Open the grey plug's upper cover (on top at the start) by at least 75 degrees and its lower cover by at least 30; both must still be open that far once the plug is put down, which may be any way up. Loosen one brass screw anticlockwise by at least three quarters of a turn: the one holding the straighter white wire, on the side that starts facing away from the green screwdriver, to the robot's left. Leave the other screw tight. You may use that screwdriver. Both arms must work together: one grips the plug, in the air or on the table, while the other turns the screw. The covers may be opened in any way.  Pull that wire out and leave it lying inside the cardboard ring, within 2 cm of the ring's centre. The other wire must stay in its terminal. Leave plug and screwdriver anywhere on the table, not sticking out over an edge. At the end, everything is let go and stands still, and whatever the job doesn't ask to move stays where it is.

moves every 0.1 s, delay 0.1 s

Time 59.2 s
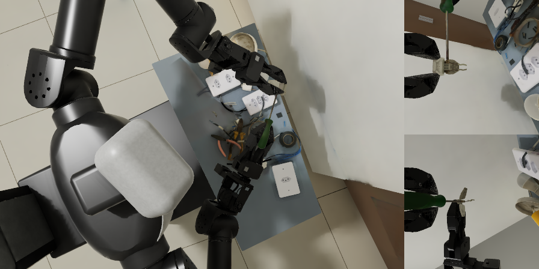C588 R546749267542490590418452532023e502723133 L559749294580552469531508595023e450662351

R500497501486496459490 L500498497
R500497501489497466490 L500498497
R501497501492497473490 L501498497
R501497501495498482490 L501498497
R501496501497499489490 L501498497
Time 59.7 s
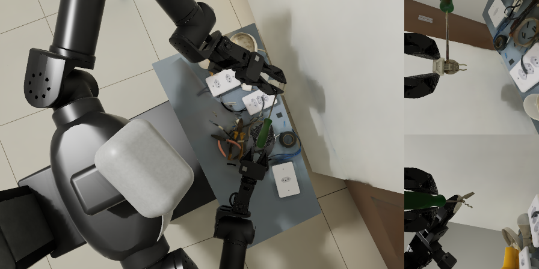C588 R545749267528487595406515530023e505721134 L559749295580552469531508595023e450662351

R500496500499499495490 L500498497
R501497500 L500498497
R501497500 L500498497
R500497500 L500498497
R500497500 L500498497
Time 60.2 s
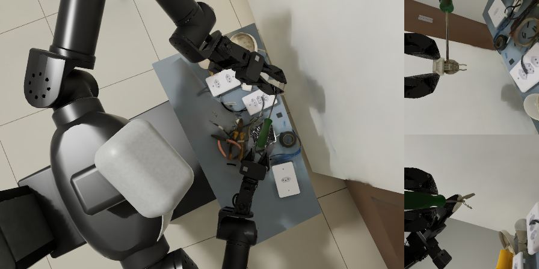C588 R545749267526488596407522529023e506721134 L559749295580552469531508595023e450662351

R500497500 L500498497
R500497500 L500498497
R500497500 L500498497
R500497500 L500498497
R500497500 L500498497
R500497500 L500498497
R500497500 L500498497
R500497500 L500498497
R499496498 L500498497
R498496495 L500498497
R496496488 L500498497
R494495482 L501498499
R487506483500498515490 L502500504
R481517488500496530490 L503500506
R471527491500495540490 L503500505
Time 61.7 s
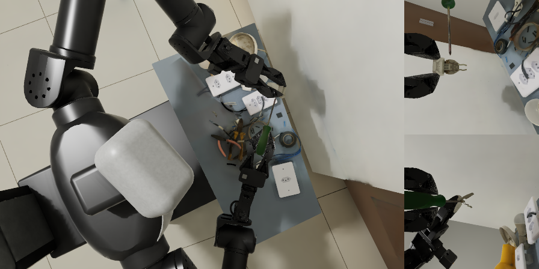C588 R543750261527492596404508528023e505716129 L558749292579552467533509594023e450662351

R470530491499495546490 L502499503
R470530491498497547490 L501499502
R472527491498499546490
R472526491497500546490
R475526490496501545490
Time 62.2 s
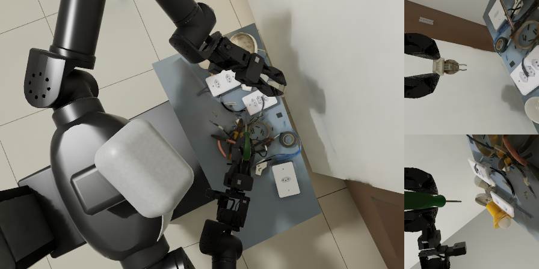C588 R530767257519517597431433525023e505710123 L558749293579552468532509594023e450662351

R477524489496503545490
R479524489494504545490
R481524489493504544490
R484525488493505544490
R486527487492506544490e499510505
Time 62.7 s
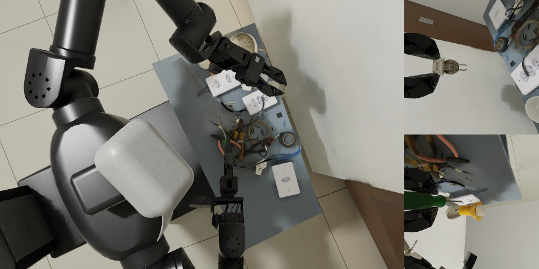C588 R516781251499537593509408537023e507706122 L559749293580552468532508594023e450662351

R485528487491506545490e497516509
R485529486491506545490
R484530485491506545490
R485529486493506544490
R484529486494505542490
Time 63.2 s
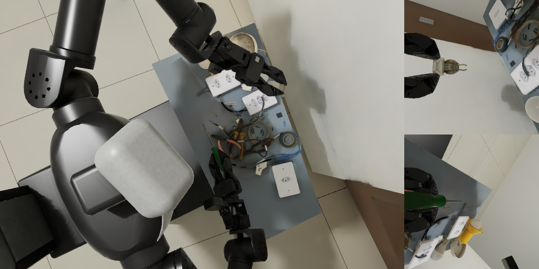C588 R505794245472539588577454545023e506714128 L559749293580552468532508594023e450662351

R486528487496504536490
R486525488499504531490
R491530492499503517490e481529526
R495536495498501504490e483526526
R500524498
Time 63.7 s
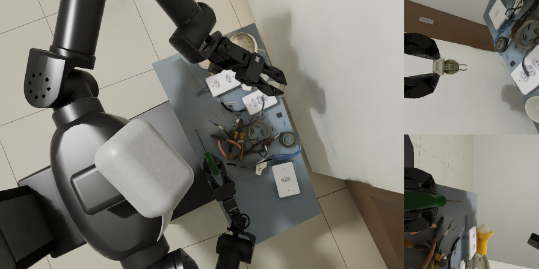C588 R499806240460523589591499542023e501728141 L559749293580552468532508594023e450662351

R501514498
R500507498499501501515
R500503499499501501515
R500502499499500500513
R499503498499500500506
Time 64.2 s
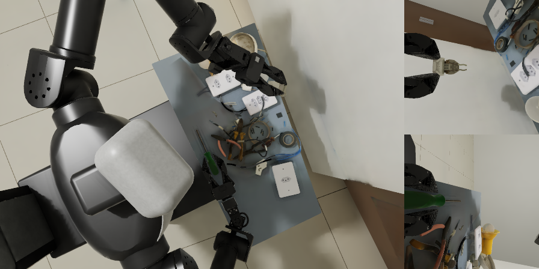C588 R499810241461524589591500541033e499733146 L559749293580552468532508594023e450662351

R500503498
R500503498
R500503498
R500502498
hold
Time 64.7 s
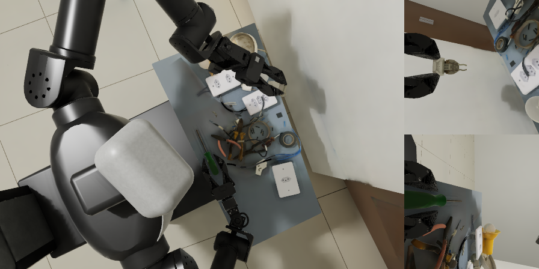C588 R500811240461524589591500541036e499732145 L559749293580552468532508594023e450662351

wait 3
R499494500
R500488500
R505472506502504502500
R510459512503508505500
R518450521506514508500
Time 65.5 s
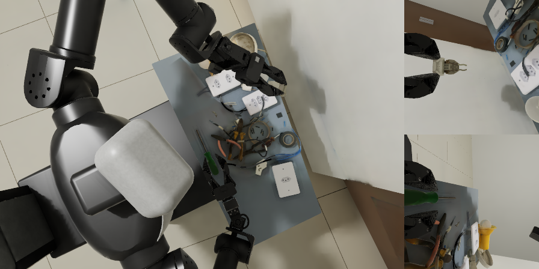C588 R501806241463524590593501537036e500729140 L559749293580552468532508594023e450662351

R527449529508518511500
R529452532507519513496
R532454532506520513500e491497491
R534456534506519513493e491501496
R537458535506518513494
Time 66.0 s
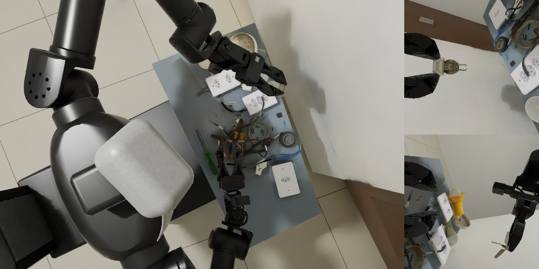C588 R518780257495509600598521503033e499723132 L559749293580552468532508594023e450662351

R539460537505517513492
R541462539504516513495
R542463541503515512493
R544465541502514512495e501517524
R537473542502510509500e501520530
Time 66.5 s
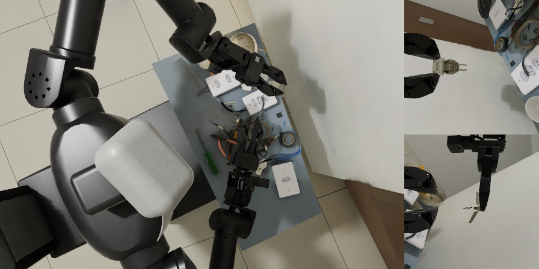C588 R539764276525508597585545474024e500727137 L559749293580552468532508594023e450662351

R532480540502507505500
R519492529501503502500
R511495519
R504500508
R501499503
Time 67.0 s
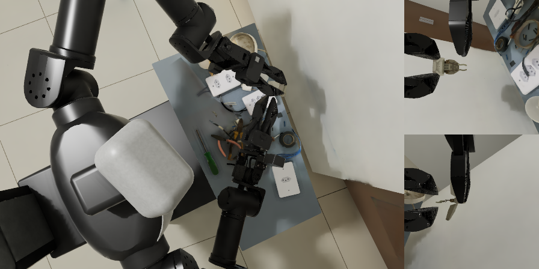C588 R550758291532508594579552468022e501733149 L559749293580552468532508594023e450662351

hold
hold
R501499504
R503499507
R503499509
R503500509
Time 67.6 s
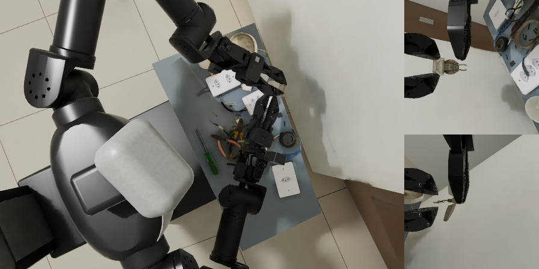C588 R551758293532508594580552468022e502734151 L559749293580552468532508594023e450662351

R502500507
R502500506
R501500504500500500494
R500500502500500500494
R500500501500500500489
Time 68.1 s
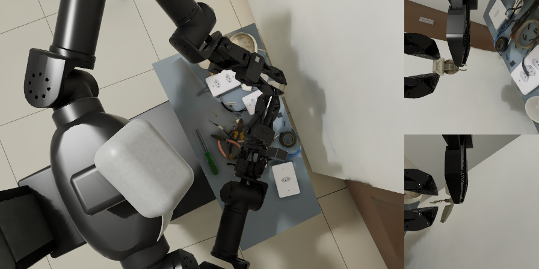C588 R552758295532508594580552468019e502735154 L559749293580552468532508594023e450662351

R500500501500500500490
R500500501500500500492
R500500501500500500494
R499500500500500500495
R499499500
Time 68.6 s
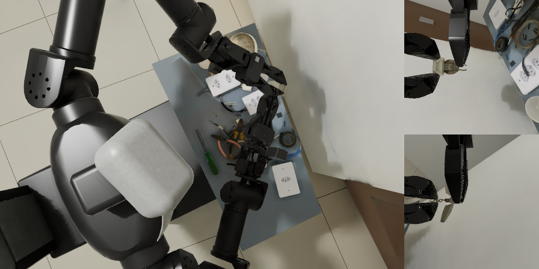C588 R552758295533508594579552468004e502735154 L559749293580552468532508594023e450662351

hold
hold
R499501500500500500504
R498502500
R497504501
R496506501
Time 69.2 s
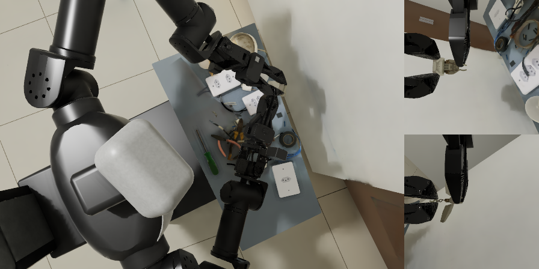C588 R552758295533508594580551468004e502735154 L559749293580552468532508594023e450662351

R494509501
R492512501
R493512501
R495510500
R497506500
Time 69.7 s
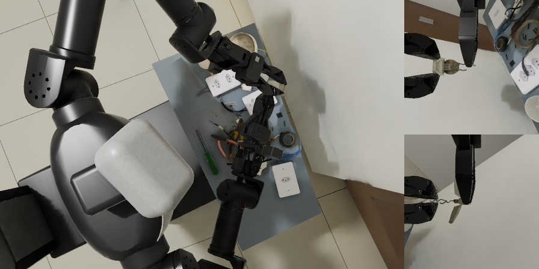C588 R549762296532508594580552468004e500736155 L559749294580552468532508594023e450662351

R499503500
R500501499
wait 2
R498503495
R495504492
R488509483
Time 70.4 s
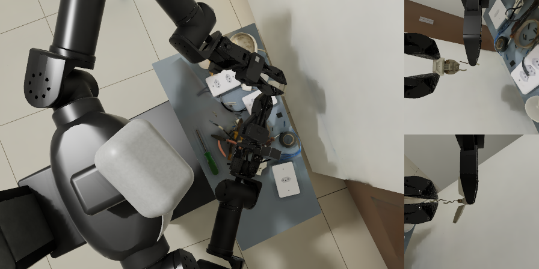C588 R548763295533508594579552468004e499736154 L559749294580552468532508594023e450662351

R482512475
R484517476495498500500 L497501499497499501490
R490516482492496500500 L494501498494498502490
R499512488490494499500 L485503497486495504490
R503513492487493499500 L478503495480492506490
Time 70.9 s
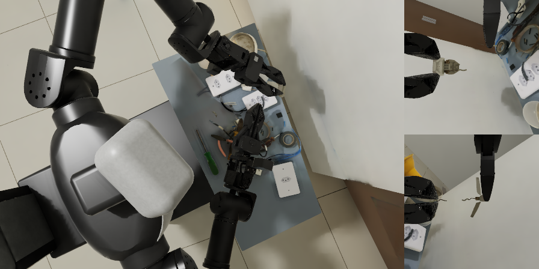C588 R542770285529515595581549468004e499732146 L557748293579550466530516594023e447664352

R507509493487493498500 L468509494473489510490
R507509494488492498500 L463510492467487512490
R507511493487492499500 L460515493466485514490
R506510493487493499500e516490501 L461517493466485514490
R507509493487493498500e515492503 L461521492467484514490e464526502
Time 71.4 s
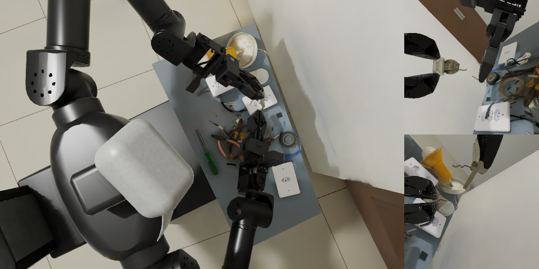C588 R543779281515539591586540468004e509725143 L541753289579545458501567574023e432673356

R508509493487493497500 L460525494467484515490e466524500
R509508493488493497500 L460527493467483516490
R506509493487493498500 L462530494469483517490
R506512491486493498500 L462532493469482516490
R508509493487494497500 L462534494470481516490
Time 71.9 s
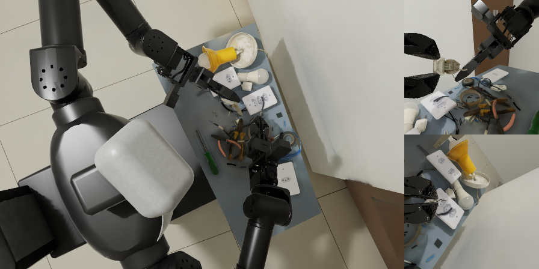C588 R545786276505561579591530471004e518721147 L522765287581540457464592517023e419683356

R506510494487494498500 L463536494470481517490
R505510494487493498500 L465537495471480517490
R505510494487493497500 L467538496473478517490e493520494
R505509494487494497500 L467537493473478517490e494522493
R505509494487494497500 L470536494473476516490
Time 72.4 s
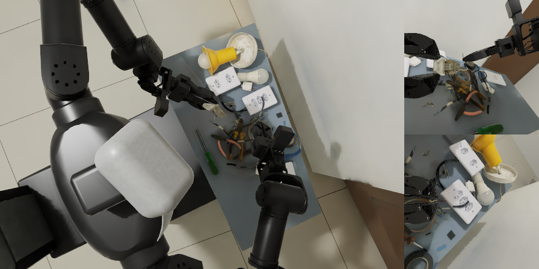C588 R546793271499579562595520477004e526718156 L505783285584544468446569452023e416692353

R505509495487493496500 L473535495475475515490
R504509495486493496500e510497529 L474533494476473515490
R503508495486494497500e509497530 L475531495477472514490
R503507496487494497500 L478528494479471513490
R504507494487494496500 L479527494480470513490e492529484
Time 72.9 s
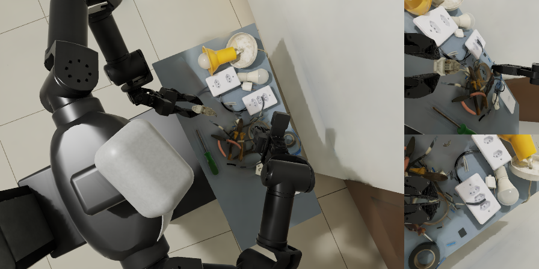C588 R547799267497592539598510484004e532715170 L492799284582556490472524407023e416703349

R503507494487494496500 L484519492484475509490e491525484
R503507495486494495500 L488514496488478507490
R503504497490496496500 L493508496492486505490
R502501500494498498500e507488516 L496505496496492503490
R503501498497499499500e506490507 L498502498498496501490
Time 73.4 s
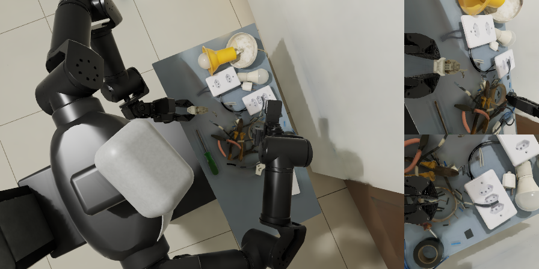C588 R547802264500598520600501492004e534712183 L486807283575566506507501400023e414713343

R504499500 L499501496
R502499499
hold
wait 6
R501505499 L500502500
R502509498 L500505500
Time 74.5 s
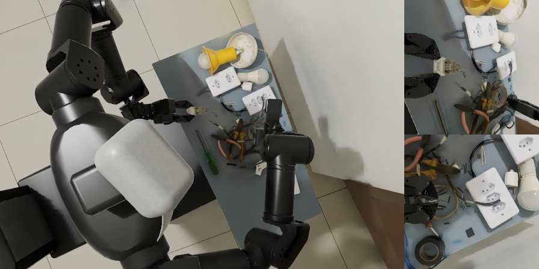C588 R548802264501598518600500493004e536710185 L486808282574567507511499401023e414715342

R503515496 L500508500
R503519495 L500511500
R501519495 L500509501
R499517496e501499503 L499507501
R499512499e501497504 L500504501
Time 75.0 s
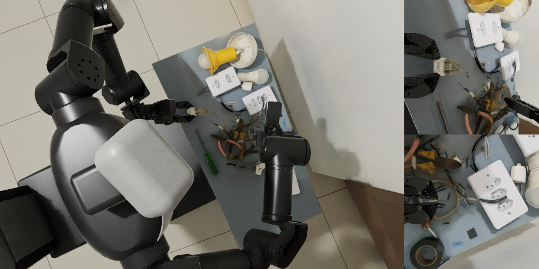C588 R549809263501598518600500493004e535711185 L486811282574567507511499401023e415716341

R502508499 L499504500
R502503501500500499514 L500502500500500500527
R500501501500500500510 L500501500500500500527
R499501501500500500507 L500500500500499500521
L500500500500500500508
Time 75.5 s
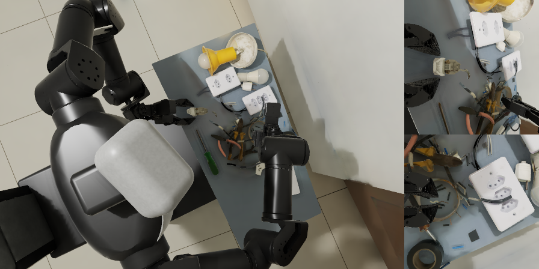C588 R549812262501598517600500493012e535710185 L486812282574567507511499401044e415717340

hold
hold
L500500502
hold
hold
hold
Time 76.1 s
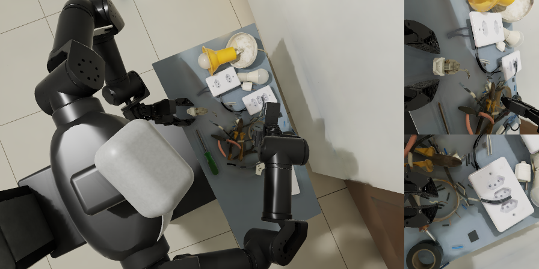C588 R549812263501598517600500493013e536710186 L486812282574567507511499401048e415717340

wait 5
R500494500 L496496500
R500488500 L492492499
R501476501 L485484498
R504466501 L479478497
R505462503 L476477497
R504462503 L475477497
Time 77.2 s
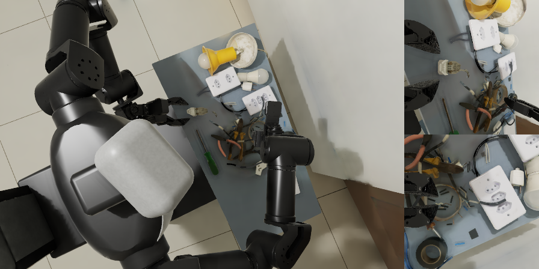C588 R548803262501599516600501493013e537708184 L480805282575566507510499401048e411713343

R503471503 L481483497
R504479503e510482499 L486488498
R503489500e508484499 L493494498
R507495497 L497499499
R503500498
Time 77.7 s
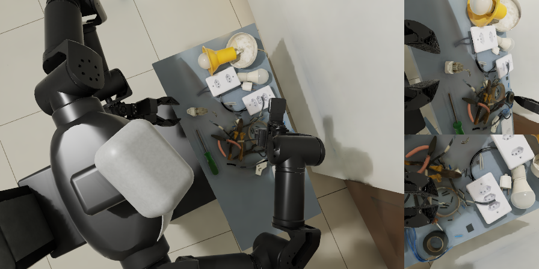C588 R549792263501598518600500493013e540702184 L473798282574567507511499401048e406708345

hold
R502499499
R501499500
R501499500
hold
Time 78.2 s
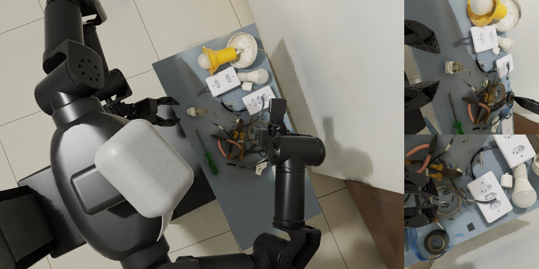C588 R549793263501598517600500493013e540702184 L473798281574567507511499401048e406708345

hold
hold
hold
hold
hold
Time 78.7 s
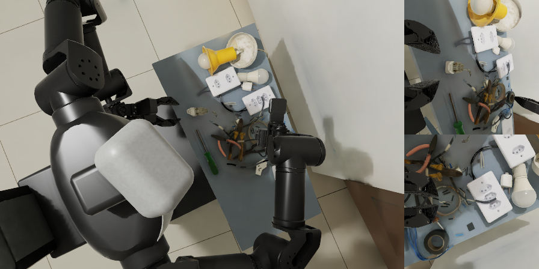C588 R549792263501598517600500493013e540702184 L473798281574567507511499401048e406708345

hold
hold
hold
hold
hold
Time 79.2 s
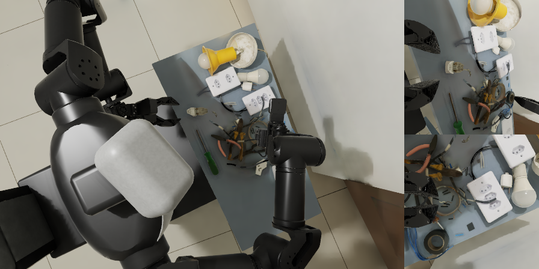C588 R549792263501598517600500493013e540702184 L473798281574567507511499401048e406708345

done
